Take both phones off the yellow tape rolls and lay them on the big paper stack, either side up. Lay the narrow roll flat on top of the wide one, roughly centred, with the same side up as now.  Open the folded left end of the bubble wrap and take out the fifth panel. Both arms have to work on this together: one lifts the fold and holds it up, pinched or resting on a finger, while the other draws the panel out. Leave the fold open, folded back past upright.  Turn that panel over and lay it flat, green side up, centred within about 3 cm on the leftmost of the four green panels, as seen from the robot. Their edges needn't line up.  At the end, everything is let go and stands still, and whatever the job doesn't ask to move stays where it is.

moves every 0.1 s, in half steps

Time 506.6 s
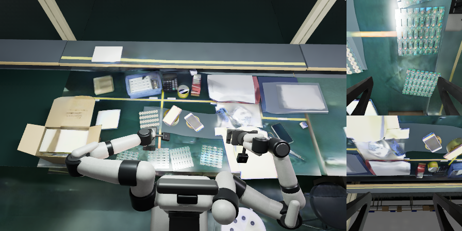C562 R571719341502582557400498505089e607717254 L462770349500600500497500400089e405683298

R503498500e500500500
R509500506501504504500e500504500 L498504497
R519496513501510509500e498508501 L498504497
R535492521503516515500e497514502 L498504497
R549488526504520519500e498516504 L498504497
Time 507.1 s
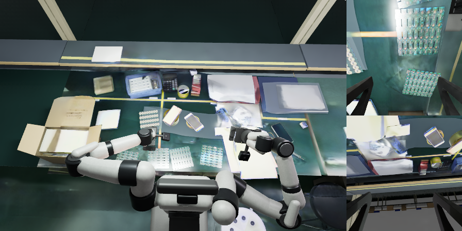C562 R576718344500581558401491512089e607719255 L462770349500600500497500400089e405683298

R560486531505524524500e496520505 L498504497
R567488535506528528500e494526509 L498502497
R574494538505532531500e494530512
R583500539506534535500e492534516
R585508539504534539500e490536520
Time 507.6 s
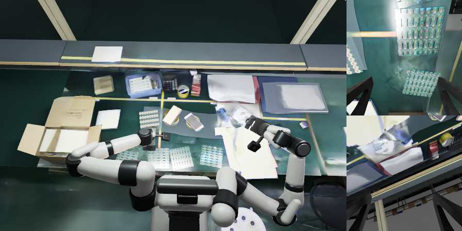C562 R594717354494578562414465536089e605726258 L462770349500600500497500400089e405683298

R586522544502534543500e487538527
R581536547501532546500e486540532
R572552552500532547500e482542540
R560566558496530550500e480542547
R538580566492524550500e477540556
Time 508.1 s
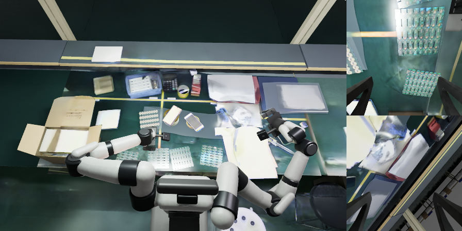C562 R613730367480574564448437558089e601736267 L462770349500600500497500400089e405683298

R514592574488520551500e473536564
R482598585486514549500e470534571
R452602594484508546500e465528577
R418602599479502542500e460522584
R385594601475496538500e456514586
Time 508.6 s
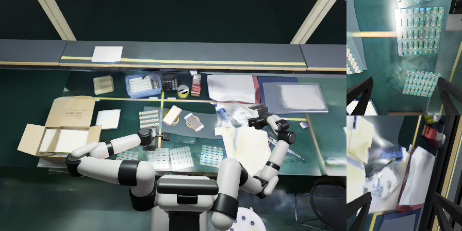C562 R603758389455572553481435573089e592742286 L462770349500600500497500400089e405683298

R354584599476490532500e451506590
R329574592475484523500e449496589
R311562580475480516500e444488590
R299546567476474508500e441478590
R294534550478470501500e439470586
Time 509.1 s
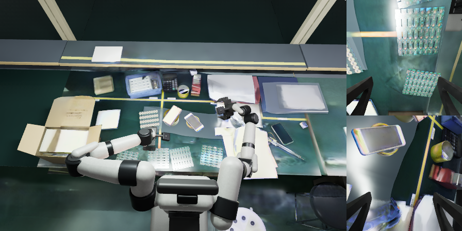C562 R557778408438574525476452584089e579740308 L462770349500600500497500400089e405683298

R298526531480470492500e437462580
R309520515484468485500e437458573
R325518501486468478500e435452567
R348514492490468473500e436450559
R368510485496470468500e438448550
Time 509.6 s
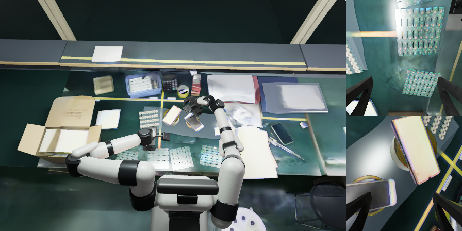C562 R513785409450587498446471579089e563729325 L462770349500600500497500400089e405683298

R391508483500472466500e442448542
R414508483504474465500e443450534
R436506487506476464500e447452529
R450504489509478464500e451456521
R464500494511482467500e457460516
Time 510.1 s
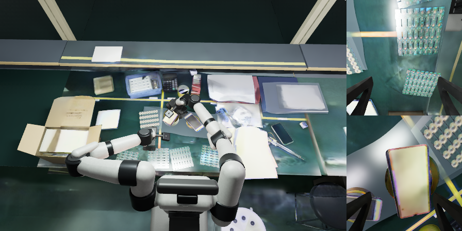C562 R494788405480598494424489564089e550718332 L462770349500600500497500400089e405683298

R476498498512484472500e464464511
R488498501510488476500e470470510
R492498503509492479500e475476506
R494498502507494485500e481484504
R496498501504494492500e488490501
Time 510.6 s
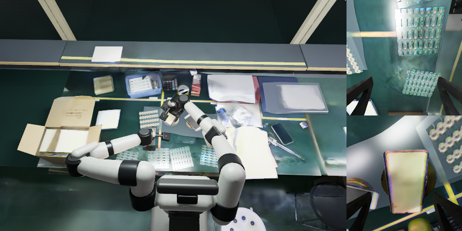C562 R491787405498600500418498557089e543711334 L462770349500600500497500400089e405683298

Re496496501
R502504499
R500504497
R500504497
hold
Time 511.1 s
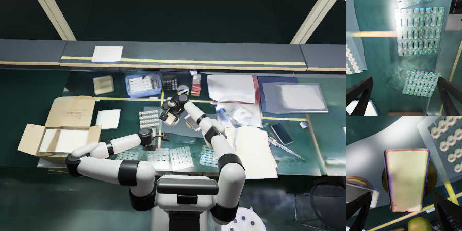C562 R491787405499600500417499556089e542711335 L462770349500600500497500400089e405683298

hold
hold
R499518508
R502532516
R495524511
R487522499498496501500
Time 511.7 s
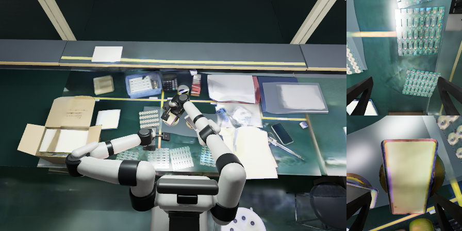C562 R493792408501600501417500556089e536710335 L462770349500600500497500400089e405683298

R486522501
R490522500
R494526495
R492514499
R487504499
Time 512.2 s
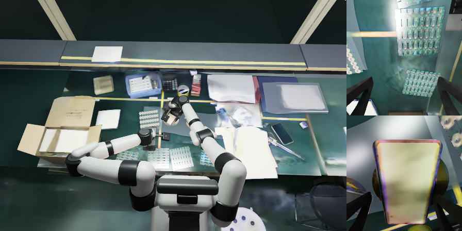C562 R493797409501600501416500555089e531717334 L462770349500600500497500400089e405683298

R490504500
R497508500
R496512498
R494512499
R496506501
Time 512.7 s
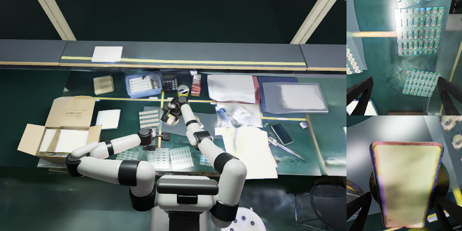C562 R493798409501600501416500554089e528719333 L462770349500600500497500400089e405683298

R496506498
R495506496
R495506496497500502460
R495506496497500502460
R500506497497500502460
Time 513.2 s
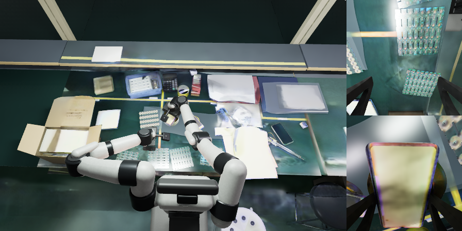C562 R492798409500600502416499554073e526719332 L462770349500600500497500400089e405683298

R502506496498500501460
R502506496497502500460
R502504499497502500460
hold
hold
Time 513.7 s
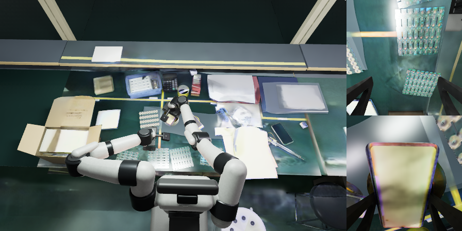C562 R492798409500600501416499555073e526719332 L462770349500600500497500400089e405683298

hold
hold
hold
R501498502500500500490e500500500
R505492511503502500490e506500501
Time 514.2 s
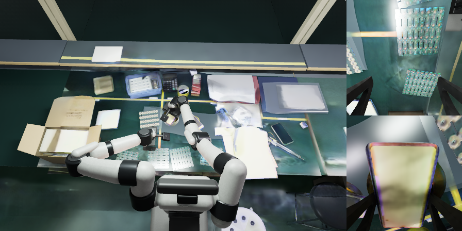C562 R492798409500600501417499555074e526719332 L462770349500600500497500400089e405683298

R511482522507504500490e512498503
R516470533510504500490e521498505
R522456544514506499490e527496507
R521444549516506498490e536492509
R515442544514506499490e539484509
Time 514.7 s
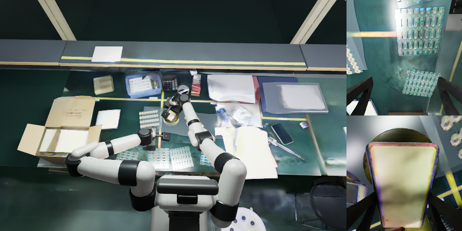C562 R493792415498600508418494557074e531720333 L462770349500600500497500400089e405683298

R518450531512504499490e539484509
R519456523507504500490e542488507
R515462511e539486506
R510468500502500499490e542484504
R511478487499498498490e543486501
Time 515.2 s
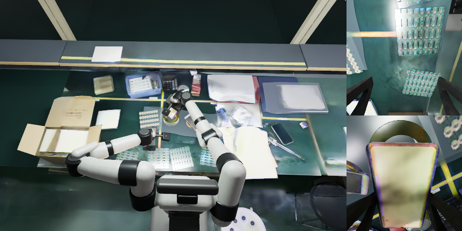C562 R495786415498600509419493558074e539717334 L462770349500600500497500400089e405683298

R516486481496500498490e541486502
R521494475493502497490e538484502
R521498475492502496490e533484501
R518498477492502496490e524486500
R513496483493502497490e517488500
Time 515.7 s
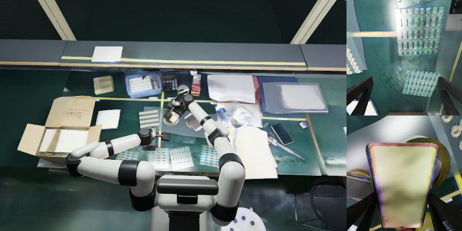C562 R499789407499600501419499559074e547715333 L462770349500600500497500400089e405683298

R509492491e511490502
R504488502e507492503
R500486507
R497486507
R497486507
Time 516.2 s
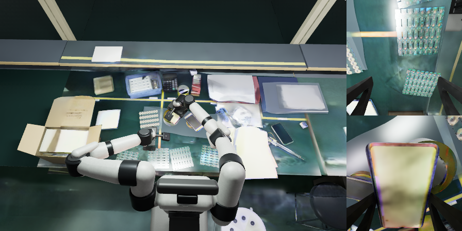C562 R500789406500600500419500559074e549715333 L462770349500600500497500400089e405683298

R497488507
R498492504
R497496502
R498496501
hold
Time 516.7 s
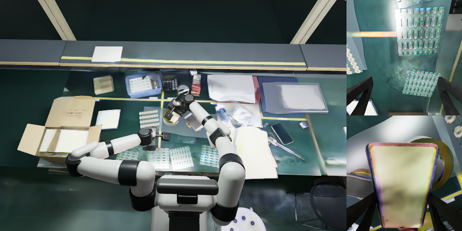C562 R500787407500600501419499559074e550714333 L462770349500600500497500400089e405683298

hold
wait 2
R522502486500502500490
R544502475500506500490
R587510459499510498490
R619520446498516497490
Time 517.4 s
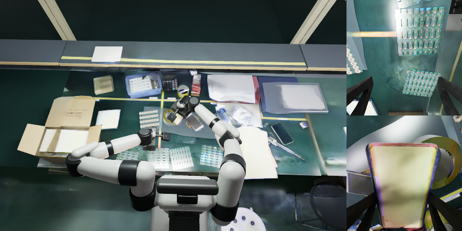C562 R508786401498600502421497562074e563715329 L462770349500600500497500400089e405683298

R633522435496518495490e625480451
R635520437498518497490e614466447
R632510444500516497490
R631500449502518499490
R629510439500518500490
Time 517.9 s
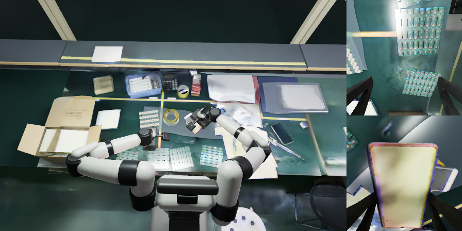C562 R538788386500600502431499572074e589708315 L462770349500600500497500400089e405683298

R628516432499518498490
R628516432499516498490
R628512434499516498490
R626510436499516498490
R624508432499516498490
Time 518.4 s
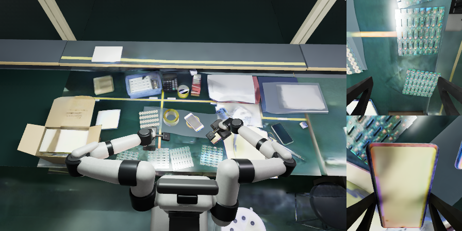C562 R568791369500600502441499581074e604697298 L462770349500600500497500400089e405683298

R624508432499516498490
R623510431499516498490
R621510432500516500490
R621510429498516501490
R624510429497516500490
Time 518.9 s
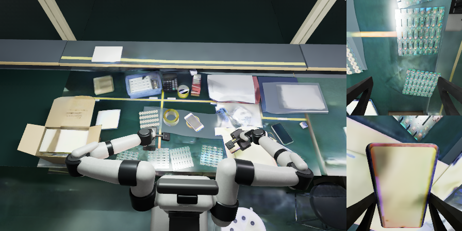C562 R596792354499600502452498588074e609686285 L462770349500600500497500400089e405683298

R631512429498516497490
R616520435499514498490
R601530439499512498490
R576546452497506500490
R557556463
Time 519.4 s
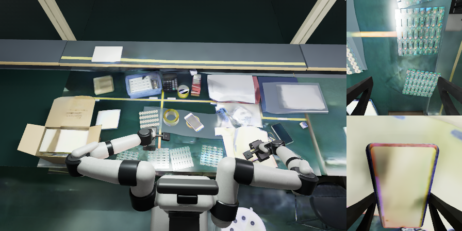C562 R621800339500600500461500592074e610684281 L462770349500600500497500400089e405683298

R531550485
R508542497
R500522503
R504506505
R507500503502500499514
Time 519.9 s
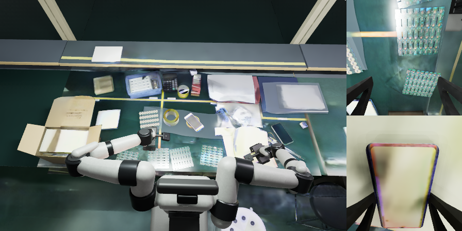C562 R622806337499600500460500592074e610690283 L462770349500600500497500400089e405683298

R507500503502500499514
R507500503502500499513
R506500498
R503500498
hold
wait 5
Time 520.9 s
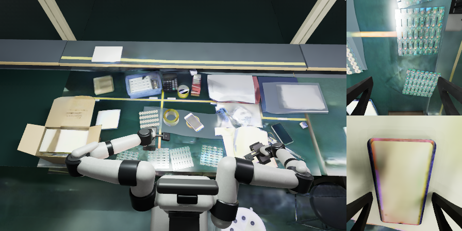C562 R623806338500600501460499592086e610689283 L462770349500600500497500400089e405683298

hold
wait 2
R500478500
R498454501
R464446526500516503500
R428454550502530506500
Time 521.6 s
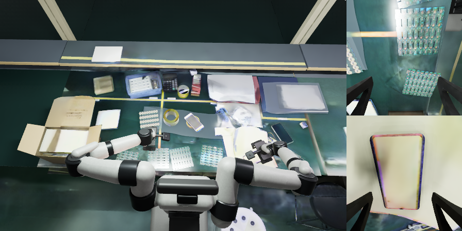C562 R621798341501600501468499595086e610685281 L462770349500600500497500400089e405683298

R394476565501536509500
R385490566501538509500
R377494569501538512500
R375494569501538512500
R379492571501540509500
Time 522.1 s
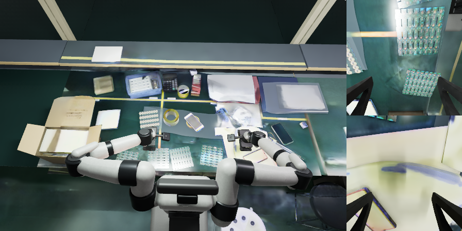C562 R596795358497600504506496600086e608689287 L462770349500600500497500400089e405683298

R374490572501538512500
R370490572501538512500
R373488577503538510500
R369488575504538512500
R371490574504538512500
